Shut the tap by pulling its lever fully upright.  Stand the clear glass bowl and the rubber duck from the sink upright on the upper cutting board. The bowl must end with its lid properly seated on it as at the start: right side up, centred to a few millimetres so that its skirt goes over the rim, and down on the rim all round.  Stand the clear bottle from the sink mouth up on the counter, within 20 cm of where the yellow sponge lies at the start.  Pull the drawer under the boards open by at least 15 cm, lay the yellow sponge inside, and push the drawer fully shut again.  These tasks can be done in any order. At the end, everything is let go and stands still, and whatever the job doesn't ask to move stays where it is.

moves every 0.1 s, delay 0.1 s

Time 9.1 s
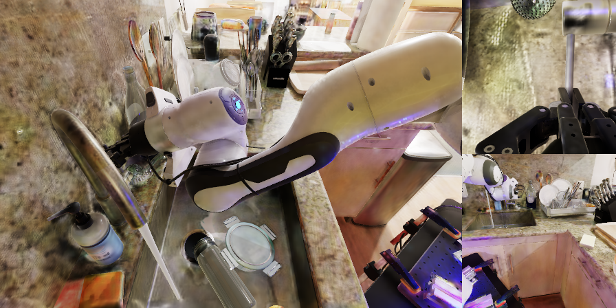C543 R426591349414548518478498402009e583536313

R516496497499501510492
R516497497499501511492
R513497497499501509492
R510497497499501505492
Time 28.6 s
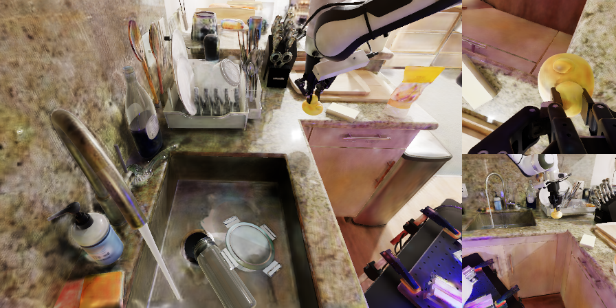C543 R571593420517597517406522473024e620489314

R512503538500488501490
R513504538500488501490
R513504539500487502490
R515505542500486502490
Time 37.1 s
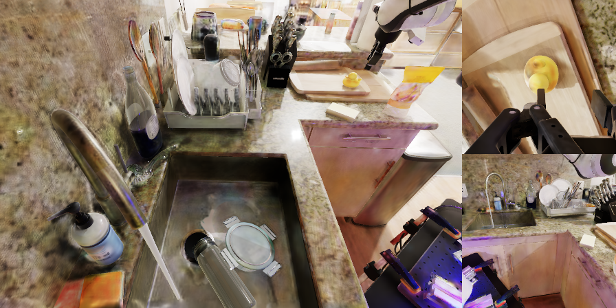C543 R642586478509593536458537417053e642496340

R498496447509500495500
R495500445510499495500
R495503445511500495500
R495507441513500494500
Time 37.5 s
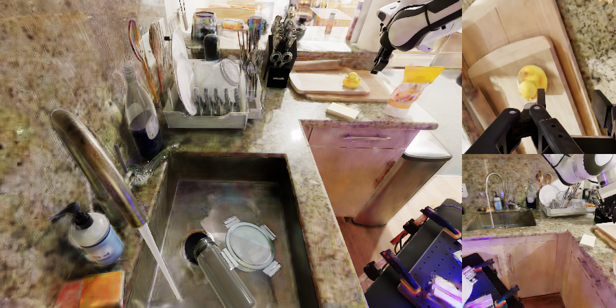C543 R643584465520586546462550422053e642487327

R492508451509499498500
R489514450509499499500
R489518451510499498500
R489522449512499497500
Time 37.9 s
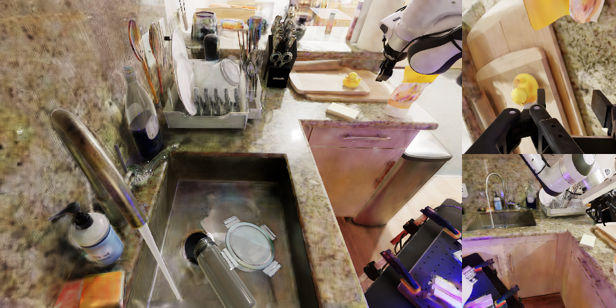C543 R643586454527579555467561428053e643482319

R487520457509499499500
R486524458509499500492
R486527459509499499492
R488531457511499497493
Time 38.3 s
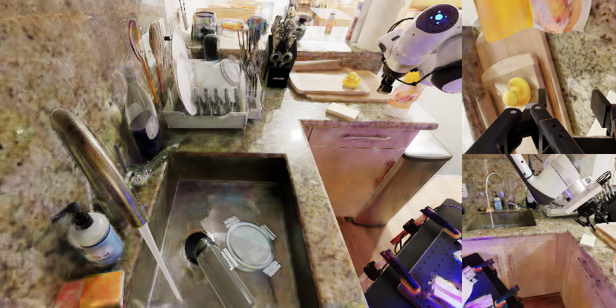C543 R641592444532571563471571435044e643481315

R489525464508500498500
R490527465508500498500
R491530466509500497500
R492536463511500495500
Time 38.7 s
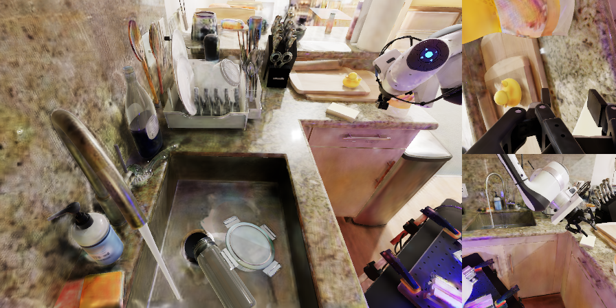C543 R639599436536562569475578443045e641481313

R492532469508500496500
R491537472508500496500
R493540475509500495500
R495546474511500494500
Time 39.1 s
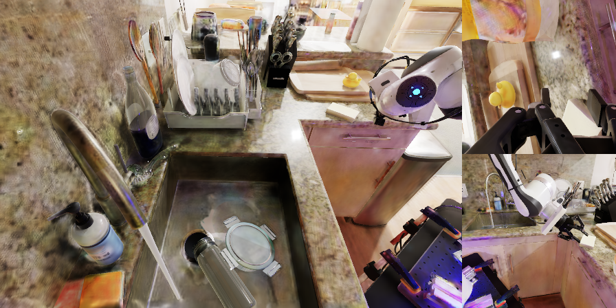C543 R638607428540553574478585451045e634483314

R496539479508499495500
R497543483509499494500
R499546489510499494500
R500552490511500493500
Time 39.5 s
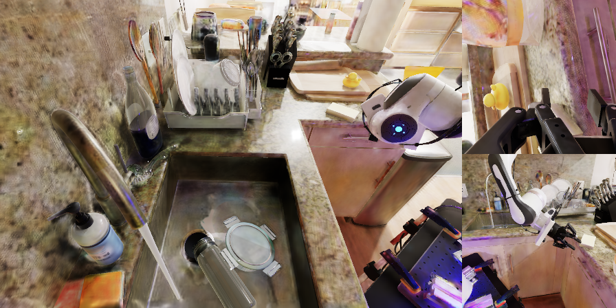C543 R637618424545543578483590460045e621490316

R499543493508499494500
R500546500509499494500
R502547505510500494500
R505552508511501494500
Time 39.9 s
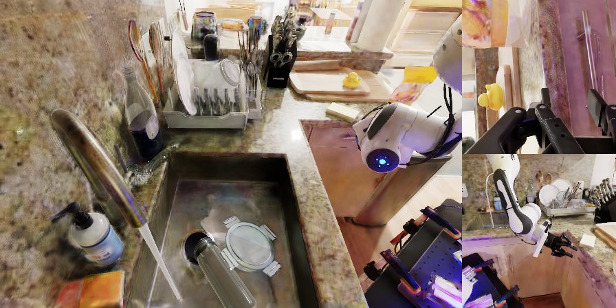C543 R637628423547531582490595470045e607502320

R504545506508501495500
R509546511508501495500
R513546517508502495500
R516546521509502495500
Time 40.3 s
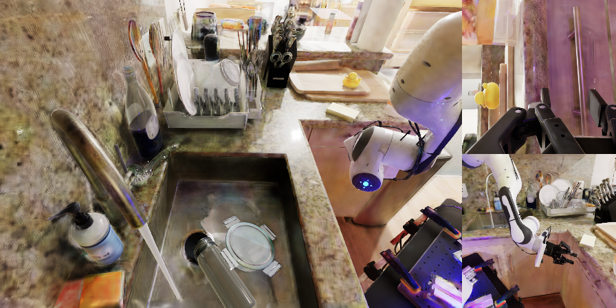C543 R638637425549521585496598478044e597516323

R514539517506502497500
R515532519504501499500
R515524519
R515517520501501501500
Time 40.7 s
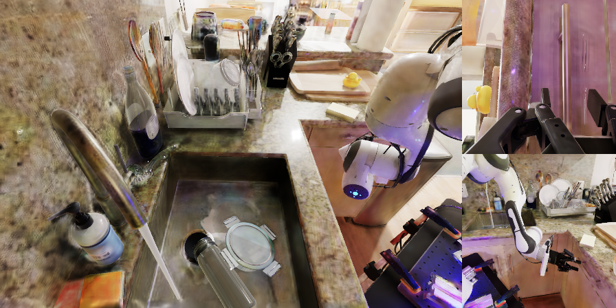C543 R642646430551513585501599485044e593530328

R513513518
R512510516
R510509513
R509508511
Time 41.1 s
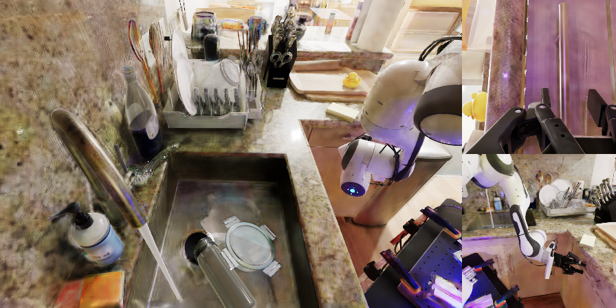C543 R646648436552511584500599487044e594534332

R508508509
R507508509
R507509509
R507509508497499501500
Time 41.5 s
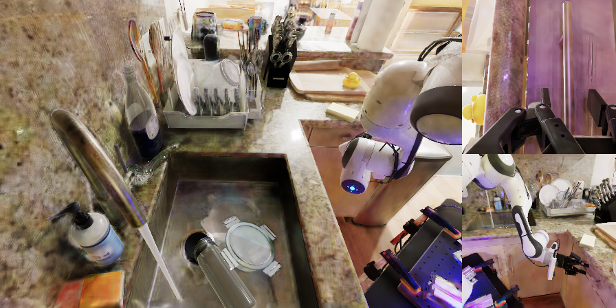C543 R647648439552510585501599488044e594535334

R506510506497499501500
R505510503497499501500
R504510501496499501500
R503510500496498501500
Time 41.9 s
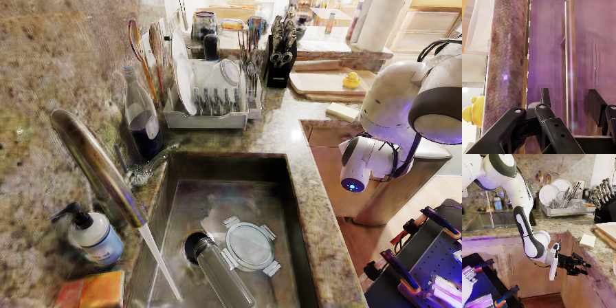C543 R648648440553509585501599489044e595536335

R503509500496499501500
R503509500496499502500
R504507500497499502500
R503505500
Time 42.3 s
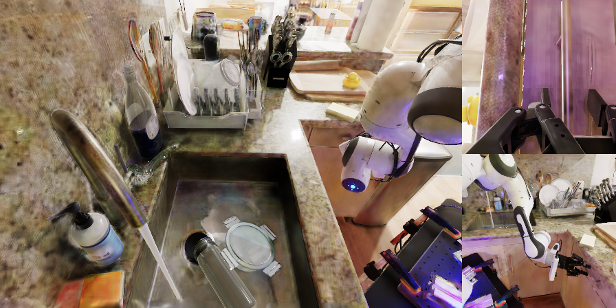C543 R648649440552511585501599487044e595536335

R502503500
hold
hold
hold
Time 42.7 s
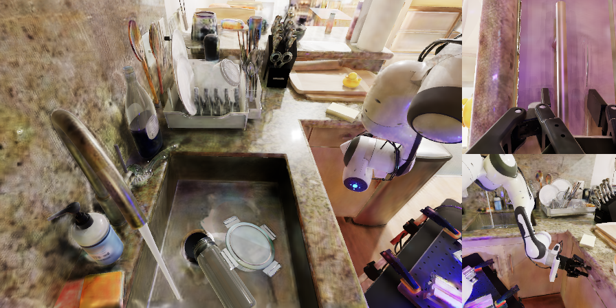C543 R649650441552513585499599485044e595536336

hold
hold
hold
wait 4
R499499499500500499460
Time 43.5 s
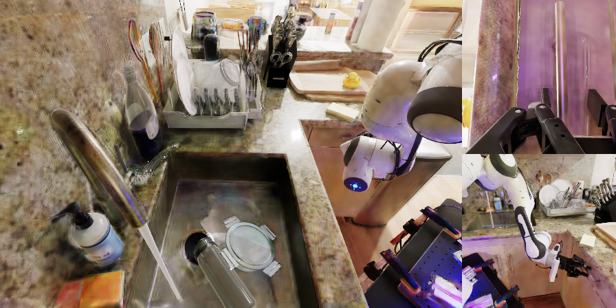C543 R649651441552513585499599486044e595536336

R499499499500500499460
R499499499500500499460
R500499499500500499468
R500502498500500500478
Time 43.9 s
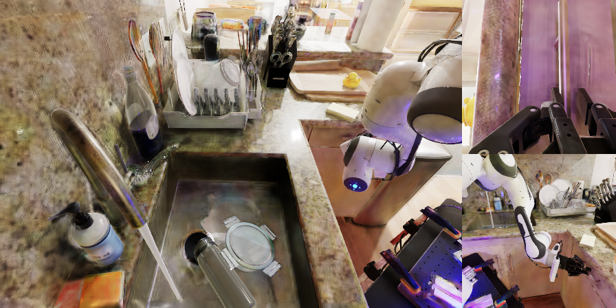C543 R649649441551511585500599487014e595536335

R500506496498501501487
R500507496498501501489
R500507496498501501489
R500507496498501501489
R500507496
R500507496
R500507496
R500507496
R500504486
R500500475
R500500460493501501490
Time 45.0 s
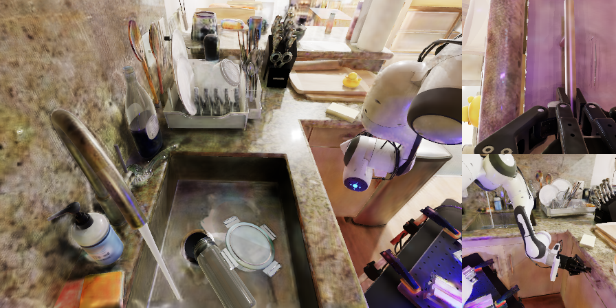C543 R649648441551511585501599487012e595535334

R500501447488501501490
R500501442486501501490
R500501438482501501490
R500501437479501501490
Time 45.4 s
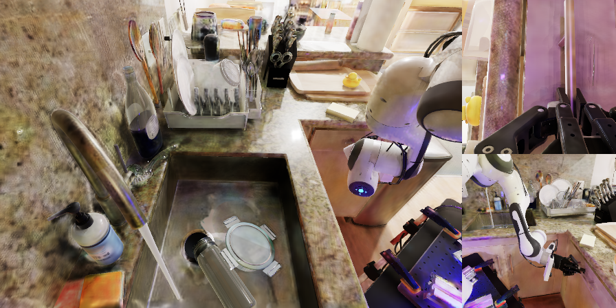C543 R648649429551518584500598479012e594529330

R500501440478501501490
R500500439478501501490
R500500438477500501490
R500499440478500501490
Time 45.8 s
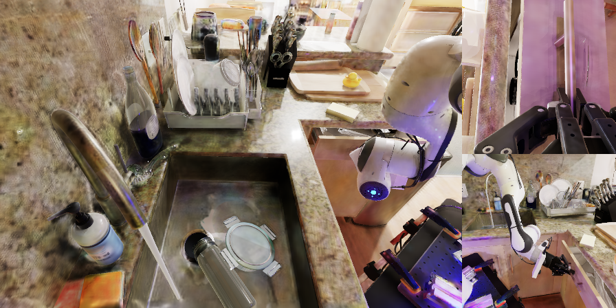C543 R648650417551531580499593464012e597520327

R500499439478500500490
R500498440479500500490
R500497444480500500490
R500497454484500500490
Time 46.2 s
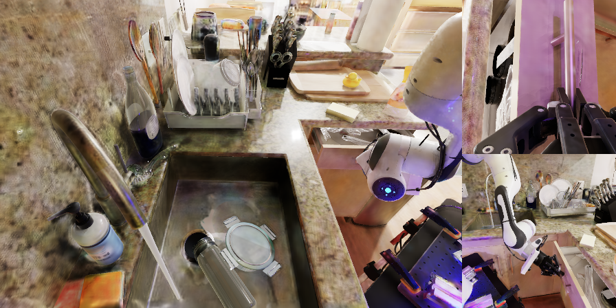C543 R648650403551546573499585447012e602510324

R500496460487500500490
R500496466489501500490
R501495470490501500490
R501495474491501500490
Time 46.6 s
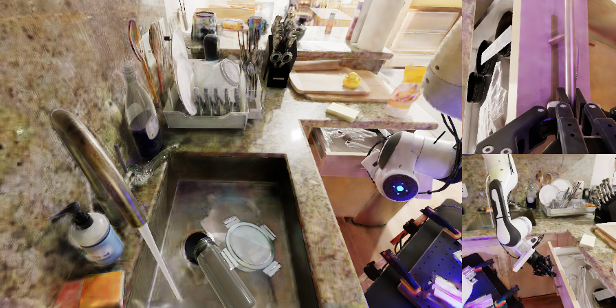C543 R647651394550554567499578438012e606504322

R501495477493501500490
R501495479494501500490
R501495481494501500490
R501494481494502499490
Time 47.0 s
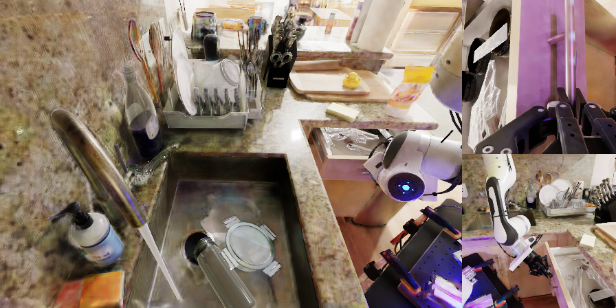C543 R647651389550559564499574433012e608501321

R501494481494502499490
R501494485495501499490
R501494488497501500490
R501494491
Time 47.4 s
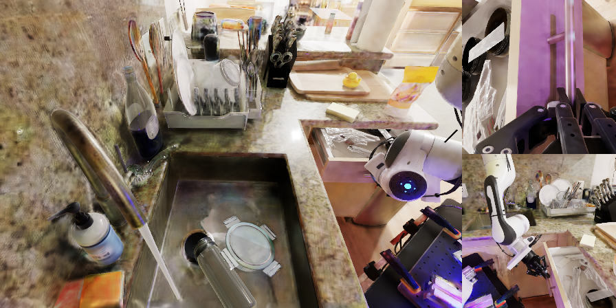C543 R647651386550561562499572430012e609500320

R501494492
R501494493
R501494493
R501494494
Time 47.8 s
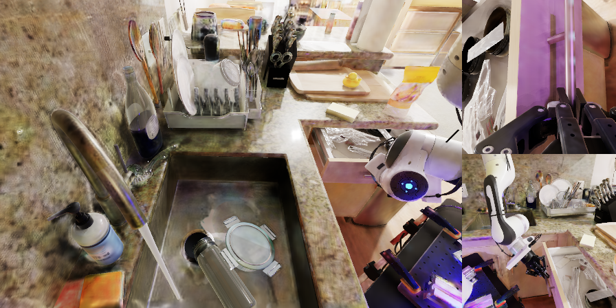C543 R647651385550561561499571430012e610499320

R501494496
R501494499
R501494503
R501494505
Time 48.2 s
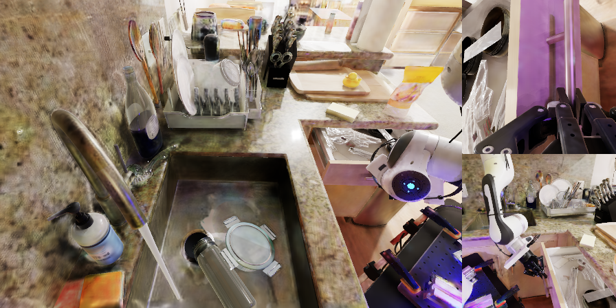C543 R647651383550563559498570428012e611498320

R501494506
R501494507
R501494507502500499519
R501494507502500499519
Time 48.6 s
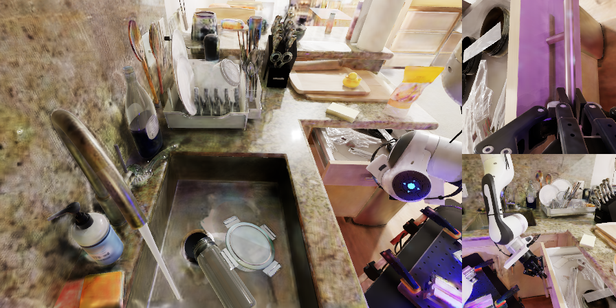C543 R647651382551563559498569428012e611497319

R501494507502500499519
R501497505501500499511
R501501504
R502506501
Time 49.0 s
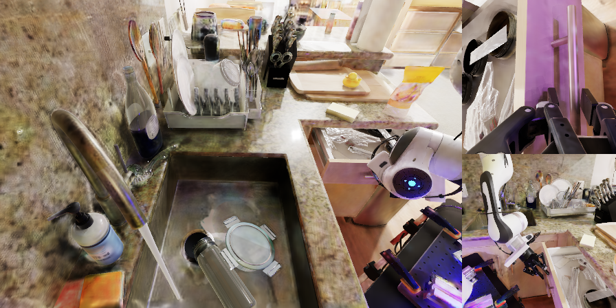C543 R647648384551561560498571430030e613496319

R502507500
R501507500
R501507500
R501507500
R500507500
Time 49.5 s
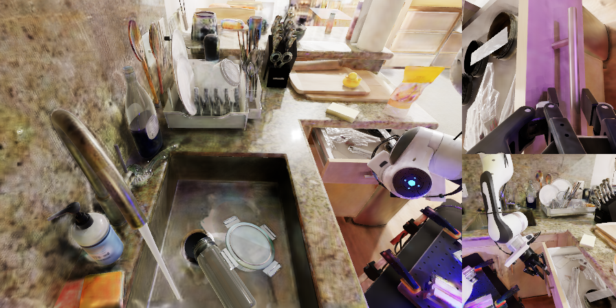C543 R647648384551561560498571429031e613496319

R498505500
R489497489
R481488478
R479484473
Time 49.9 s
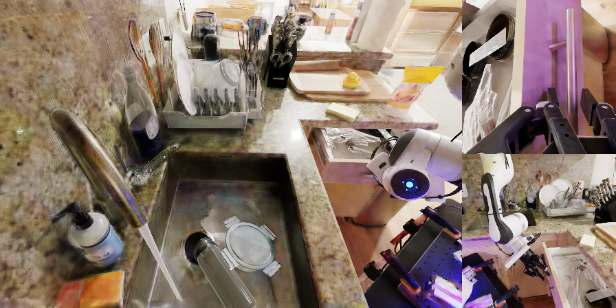C543 R647649384552561560499571429031e612497319

R473473476497500507500
R472463481495502512500
R471451502492504518514
R471442518489506523514
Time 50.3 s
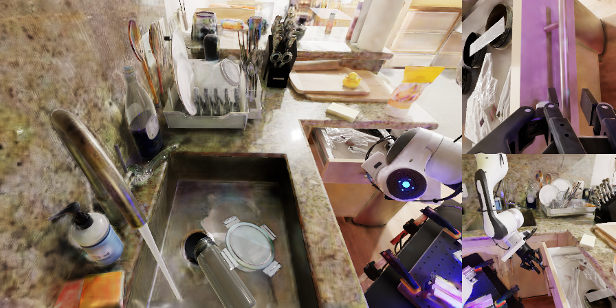C543 R637644381549565559494570428033e619490314

R474440533487507526512
R476440543487507527500
R480450544488506524515
R482461541490504521515
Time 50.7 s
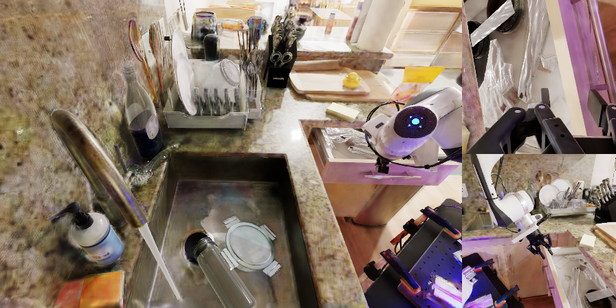C543 R630628394536581546472557423047e638481312

R484471537491503518512
R488483525493502512500
R489486527494502511514
R489488531493502511515
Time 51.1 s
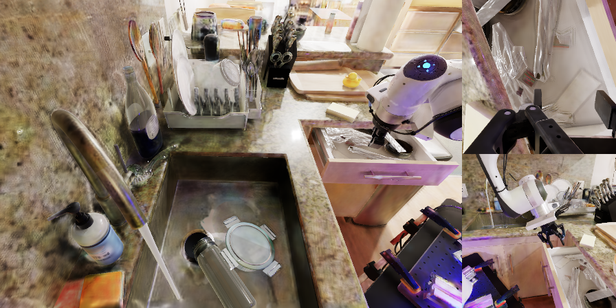C543 R627621404526588539461547421060e644479311

R489489538492503513512
R491492532494502510500
R492494535494502509514
R492495537494502510515
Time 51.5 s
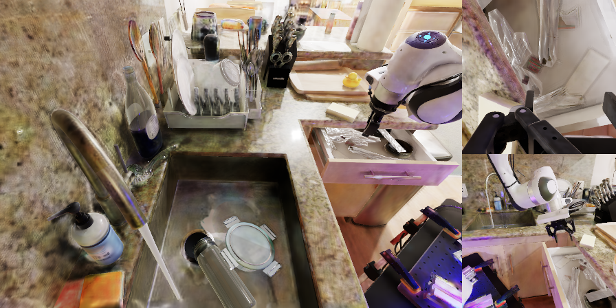C543 R624617415516594530451534420076e643481315

R491494543492503511512
R495496536494502508500
R496497538493502507500
R495497539492503508500
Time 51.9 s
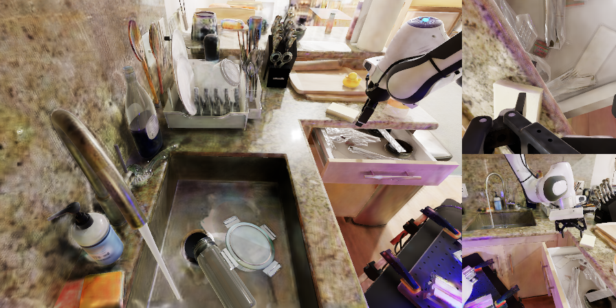C543 R622615425508596525445525420088e641483320

R493497541490504509500
R494497537492503508500
R495498534492502507500
R495499529493502506500
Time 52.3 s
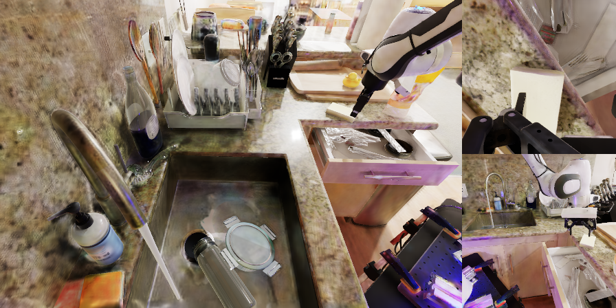C543 R621614436500598518440514421088e639487327

R495498526493502505500
R495498522494501505500
R496498519495501504500
R497498515496501504500
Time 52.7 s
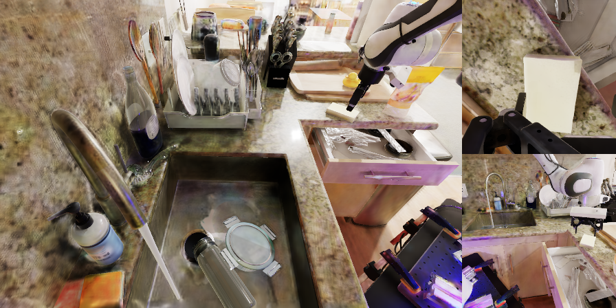C543 R620614444495599512437506423088e639491333

R497498513497500503500
R497497511497500503500
R497497510497500503500
R498496510496500504500
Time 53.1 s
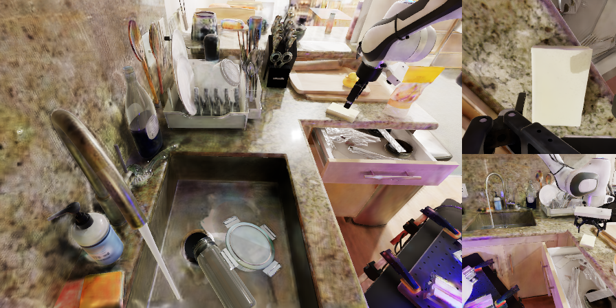C543 R619614447493599510436504423088e638494336

R499496507497500503500
R500497505498500502500
R500497502
R499497500
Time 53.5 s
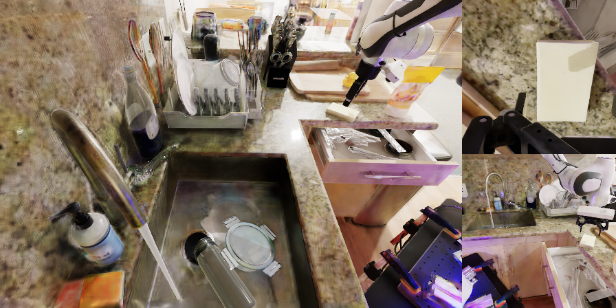C543 R619614449492599509435502424088e639495338

R499497499
R499497499
R500497499
R500497499
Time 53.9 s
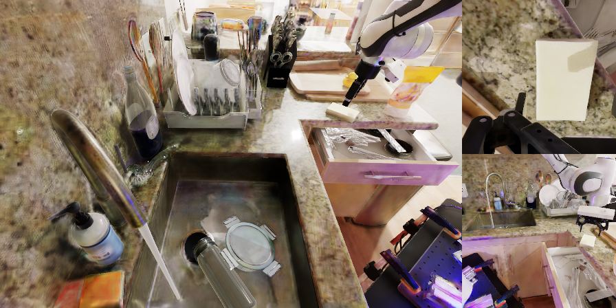C543 R619613449491599508435501424088e639495338

R500498499
hold
hold
hold
